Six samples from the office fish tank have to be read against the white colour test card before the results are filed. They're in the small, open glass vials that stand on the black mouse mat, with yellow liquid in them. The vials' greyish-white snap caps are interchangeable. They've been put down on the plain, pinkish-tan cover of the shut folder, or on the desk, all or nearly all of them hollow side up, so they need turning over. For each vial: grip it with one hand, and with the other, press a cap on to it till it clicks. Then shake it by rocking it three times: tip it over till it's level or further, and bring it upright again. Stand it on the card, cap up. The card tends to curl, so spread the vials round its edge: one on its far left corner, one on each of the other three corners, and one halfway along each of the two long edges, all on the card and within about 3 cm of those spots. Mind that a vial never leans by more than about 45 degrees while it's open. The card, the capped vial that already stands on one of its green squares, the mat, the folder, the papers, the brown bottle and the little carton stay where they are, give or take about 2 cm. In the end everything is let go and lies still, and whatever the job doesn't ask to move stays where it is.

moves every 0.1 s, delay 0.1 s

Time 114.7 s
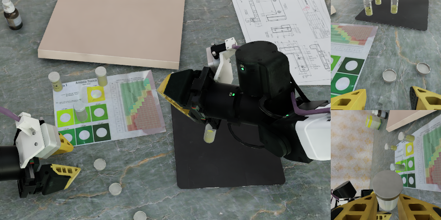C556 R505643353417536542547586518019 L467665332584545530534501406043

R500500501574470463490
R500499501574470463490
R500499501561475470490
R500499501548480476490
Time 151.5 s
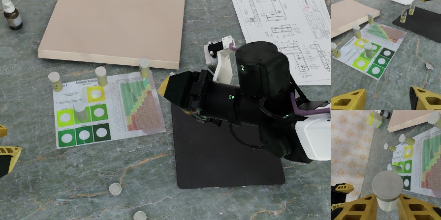C556 R505644353417536542545588513020 L445646330571547553561498421043

R501499502431529535490 L495515497498499503500
R501500502442525530490 L496512498498500502500
R500500502453520524490 L495509500499500503500
R501500502490505505490 L495507501
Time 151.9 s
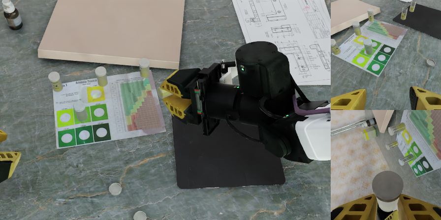C556 R505644353417536542514587452020 L445648329570547553561499421043

R501500502523491489490 L496507501
R501500502547481476490 L497507501497500502500
R500500502560476470490 L497507501497499501500
R500500501567473466490 L497506500497499501500
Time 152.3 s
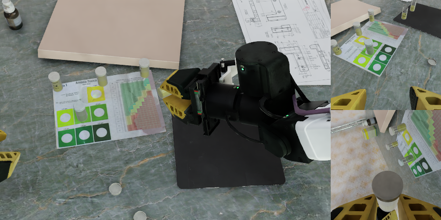C556 R505644353417536542523592467020 L445648329570547554561500421043

R500500502570472465490 L497505500
R501500502572471464490 L498504500
R501499502573471463490 L499502500
R501499502574471463490
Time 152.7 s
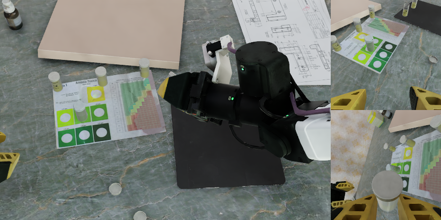C556 R505644353417536542550582527020 L444649330569549553561498421043

R501499502574471463490
R501499502561476469490
R501499502548481476490
R500499502510497495490
